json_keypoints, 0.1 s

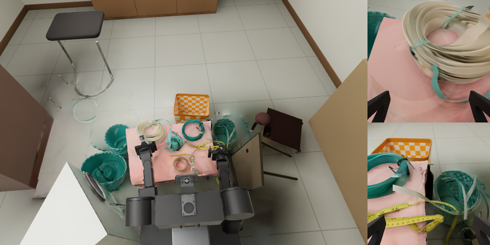R 442 -230 104, 93 -1 -37, -2 -100 -3, 99. L 498 258 107, 75 14 -65, 21 -98 4, 90. Camera -161 7 1383, 54 -1 -84, -6 -100 -3
{"right": {"points": [330.7, -228.4, 147.5, 443.9, -170.5, 105.1, 440.9, -289.7, 102.1]}, "left": {"points": [407.4, 241.9, 184.5, 509.2, 204.8, 109.4, 485.8, 311.7, 104.7]}}

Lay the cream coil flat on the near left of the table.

{"left": {"points": [449.2, 244.9, 194.8, 543.2, 215.9, 108.8, 512.0, 314.5, 103.8]}}
